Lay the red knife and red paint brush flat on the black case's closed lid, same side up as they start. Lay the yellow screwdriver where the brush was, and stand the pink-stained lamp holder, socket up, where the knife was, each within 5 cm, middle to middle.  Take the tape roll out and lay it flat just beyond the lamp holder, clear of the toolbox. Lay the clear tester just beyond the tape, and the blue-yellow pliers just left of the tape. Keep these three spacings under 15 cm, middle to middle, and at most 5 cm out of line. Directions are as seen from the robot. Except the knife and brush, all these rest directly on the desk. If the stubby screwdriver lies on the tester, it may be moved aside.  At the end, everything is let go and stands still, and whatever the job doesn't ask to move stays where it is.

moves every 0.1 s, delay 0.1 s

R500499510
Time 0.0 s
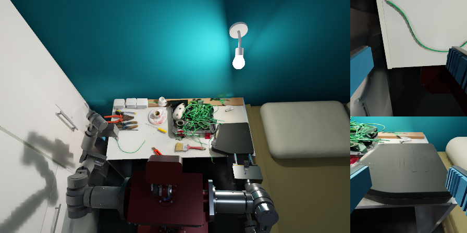C561 R592802351506536593600497495074e581769217 L398803378502600502600498496075e378773339

R502499518 L502501500
R498497530499499499500 L502501500
R494497538498498499500e541535545
R473503531494495497500e543532552
R453510523489491494500
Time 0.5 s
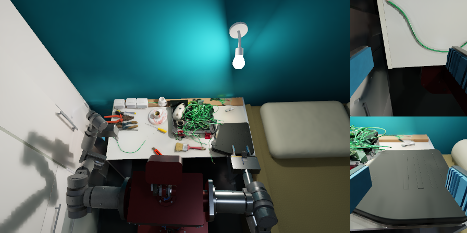C561 R588802365503540592600497498074e590782232 L397803378502600502600498496075e378773339

R446513520488490495493
R446512520488490495493
R445512519488490496494e494522581
R446511519488491496500e490513581
R445511513488490495495
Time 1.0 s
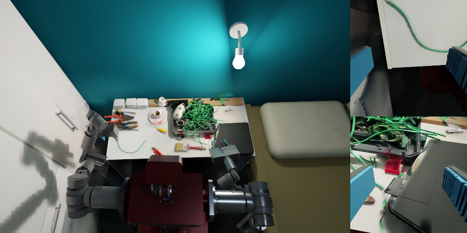C561 R558809376490560579598493518067e594796268 L398803378502600502600498496075e378773339

R443513506487489496500
R442513496486490496495e471495553
R443511488487490496500e473491547
R448512479487490496500
R450512474488491496500
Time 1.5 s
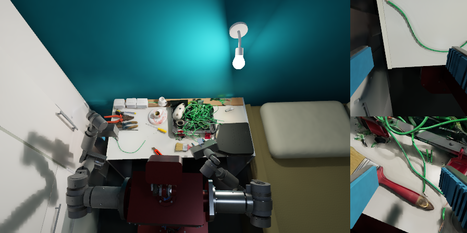C561 R527816375481579558592493539061e580795299 L398803378502600502600498496075e378773339

R449512472488490497494
R448512472487490497495e471485525
R448512472487491497500e472482527
R449512473487490496500
R449510479488491496500
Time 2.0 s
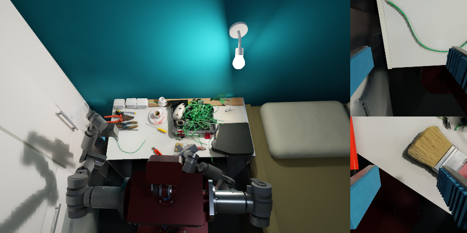C561 R498823361477592533582500557056e562788311 L398803378502600502600498496075e378773339

R451508486489492497500
R461504493492494498500e487466539
R474503498494496499500e497465540
R489502502497498499500
R499500503
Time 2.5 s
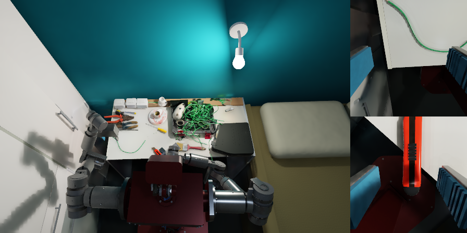C561 R476825356478596516574506567056e551774325 L398803378502600502600498496075e378773339

R501501502
R501501501
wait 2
R501506501500500500490
R501512501500500500490
R501516501500500500491
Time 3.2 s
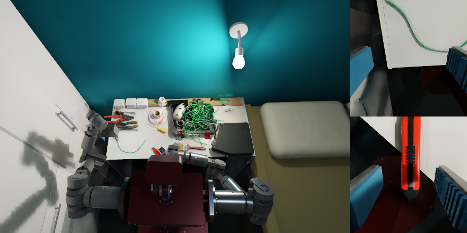C561 R476827356478596515574507566050e551772326 L398803378502600502600498496075e378773339

R501517501500500500494e509499506
R500514500e508496509
R501510501
R500505501500500501460
R500501500500500500460
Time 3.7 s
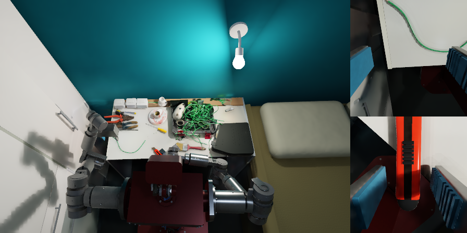C561 R476834356478596515574507567034e553773327 L398803378502600502600498496075e378773339

R500500500500500500477
R500500500500500500477
R500500500500500500477
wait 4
R501490500500504500490
R501481501500507500490
R518479501500510500490
R535479502500513500490
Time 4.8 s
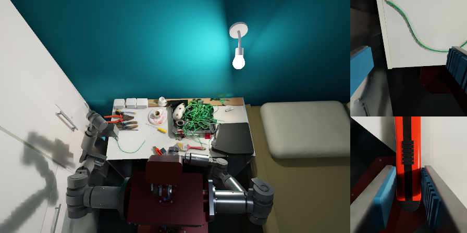C561 R478829356479596516579507561024e555773328 L398803378502600502600498496075e378773339

R549486503500515500490e536508507
R558492503500515500490e544510505
R560493503500514500490
R561493504500514499490
R560493504500514499490
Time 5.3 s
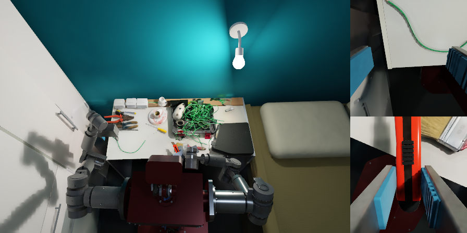C561 R506822357484596522592507538024e573777328 L398803378502600502600498496075e378773339

R561493504500515500490
R561494506500513500490
R561493508500512500490e535509483
R560493511500510500490e533507482
R558494512500508500490
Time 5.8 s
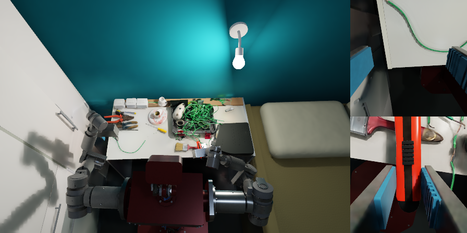C561 R538818359489596525599507514024e594782321 L398803378502600502600498496075e378773339

R559492515500507500490
R559492517500505499490
R559492518500505499490
R558493517500505500490e530494485
R558492518500505500490e526494485
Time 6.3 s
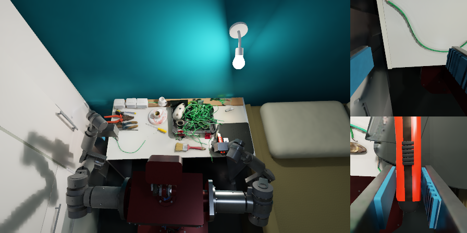C561 R570814366493596525600506504024e614779314 L398803378502600502600498496075e378773339

R557492517500505500490
R557497516500504500490
R557502515500503500490
R540513509
R523521504
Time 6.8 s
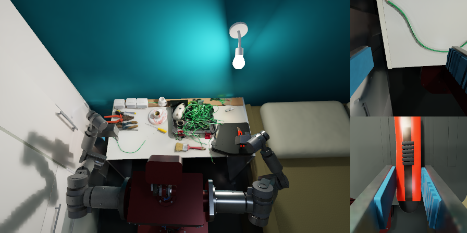C561 R600813374495596526600506497024e626774306 L398803378502600502600498496075e378773339

R512519501
R503514500
R500508500
hold
hold
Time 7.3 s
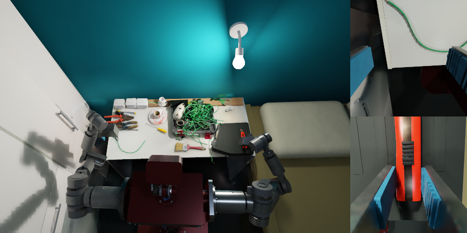C561 R604821374494596526600507496024e628775301 L398803378502600502600498496075e378773339

hold
R500500500500500500515
R500500500500500500515
R500500500500500500508
hold
hold
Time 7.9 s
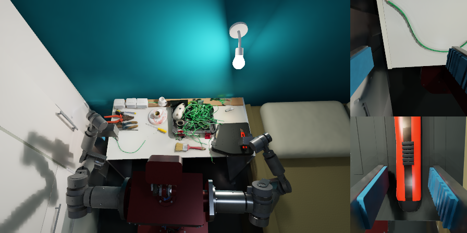C561 R604821374494596526600507496039e627775302 L398803378502600502600498496075e378773339

hold
R500490500
R500480500
R480481500498511502500
R461485499496521504500
R447492500494524505509
R439498499493527506509
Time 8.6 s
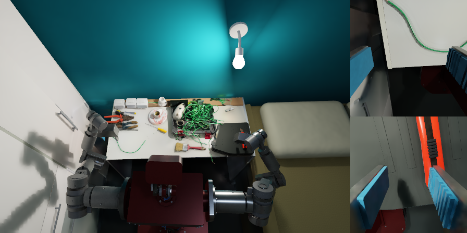C561 R594813374496597523596510474042e621776311 L398803378502600502600498496075e378773339

R437501499493528506509
R436503499493528506506
R437506499493528505507
R439509499493528505506
R440513499493528506507
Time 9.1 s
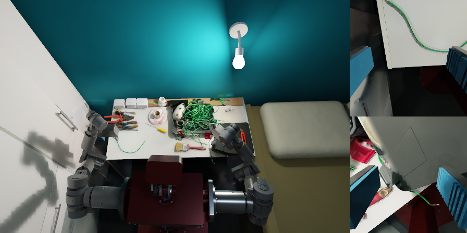C561 R561815375494599512566513426058e594779325 L398803378502600502600498496075e378773339

R440516499493528506505
R438517498493528506506e449502496
R440517498493528506505e454499495
R442514498493527505500
R447511498494525505500
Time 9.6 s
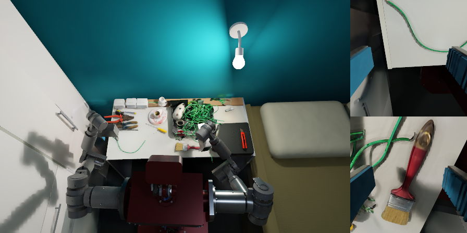C561 R529824375488599504516505401067e569780326 L398803378502600502600498496075e378773339

R459506499496519504500
R472503499497512503500e492492505
R485501500498506501500e501494506
R498500501
hold
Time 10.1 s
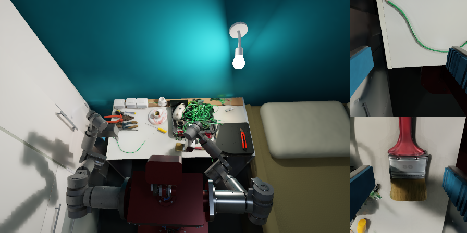C561 R512827375483598501490499401067e559777327 L398803378502600502600498496075e378773339

hold
hold
R499506500
R499511500
R499514500
R500516500501499501500e513503502
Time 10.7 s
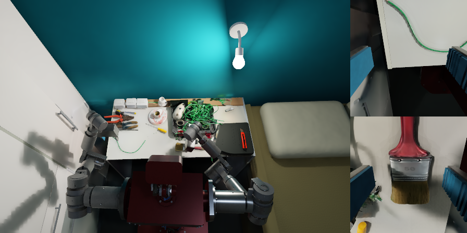C561 R512829376483598501489500401067e560777327 L398803378502600502600498496075e378773339

R500514500e516501504
R502510500
R501505500499501500460
R500501499499500500460
R500500500500500500460
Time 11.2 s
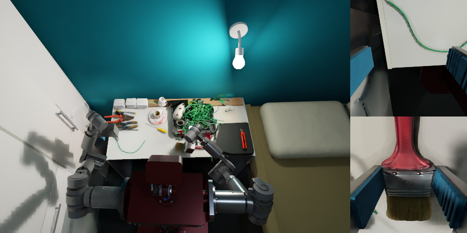C561 R512834376482598502490500400047e563778327 L398803378502600502600498496075e378773339

R500500500500500500460
R500500500500500500460
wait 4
R500491500
R500482500
R506470502500503500490
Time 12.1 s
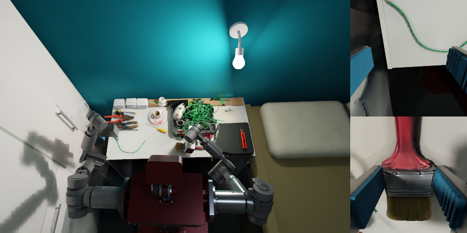C561 R512832376483598502490500400047e564777328 L398803378502600502600498496075e378773339

R512461504500506500490e510487515
R527464508500514500490e519491514
R540470512500521500490
R548476515501525499490
R554482516500528499490
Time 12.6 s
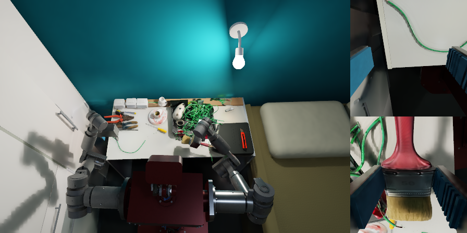C561 R525815379483598506465500406047e571774332 L398803378502600502600498496075e378773339

R555485517500529500490
R556488516500529500490
R557493516500528500490
R558496517500529500490
R558499517500529500490
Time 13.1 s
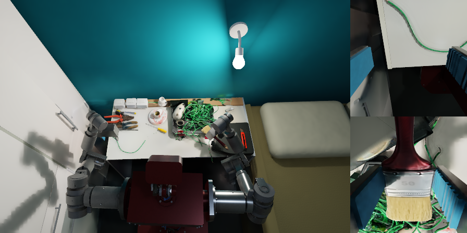C561 R555808387489598514421500438047e583774333 L398803378502600502600498496075e378773339

R559500517500529500490
R556508516500529500490e513502496
R552516515500528499490e510505495
R534523510500519500490
R518528505500510500490
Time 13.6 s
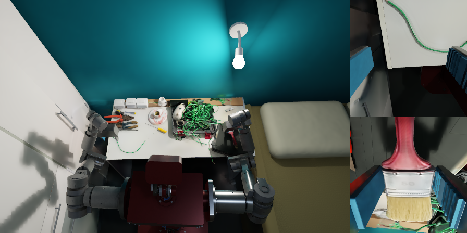C561 R584812394498598517401500485047e592775331 L398803378502600502600498496075e378773339

R508522502500505500490
R502515500
R500507500
hold
hold
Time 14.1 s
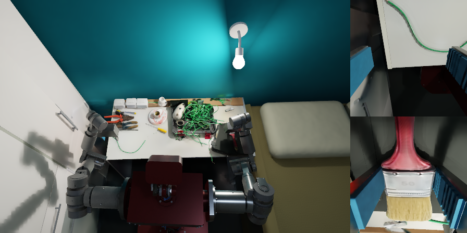C561 R587821395498598517400500492047e593778328 L398803378502600502600498496075e378773339

hold
R500500500500500500514
R500500500500500500514
R500500500500500500509
hold
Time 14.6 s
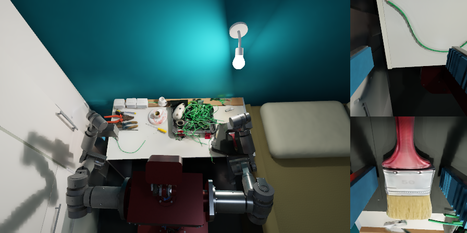C561 R587821395498598517400500492062e593778328 L398803378502600502600498496075e379773339

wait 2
R500492500 L507502507502502499500
R500484500 L515504514503504499500
R501474493 L526507525505508499500
R502467486 L536509534508511498500e503495507
R504463475500500500509 L542511539510513497500e506494508
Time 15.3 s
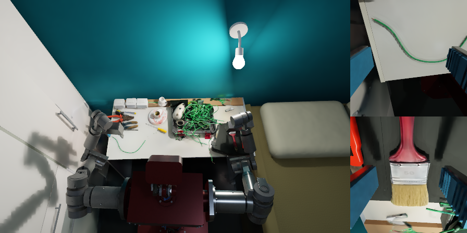C561 R588813393499598517400500492061e593776330 L407805386505600508599496487075e381773340

R505462466500500500509 L545512541510514497500
R506471464500500500507 L547512543510513497500
R506480466 L546511543510513497500
R505490473 L545512543510514497500
R503498479 L546511543510514497500
